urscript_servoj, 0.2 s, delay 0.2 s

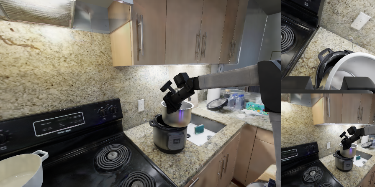R joints -2 104 90 -28 -13 -32, 493 0 245, 74 21 -64, 47 -84 26, 14. Camera 4 425 515, 87 -43 -24, -44 -90 -3
servoj([-0.0324, 1.8108, 1.5700, -0.4850, -0.2312, -0.5538])
rq_move(207)

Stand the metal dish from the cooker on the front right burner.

servoj([0.0930, 1.6694, 1.4713, -0.4323, -0.2414, -0.5791])
rq_move(255)
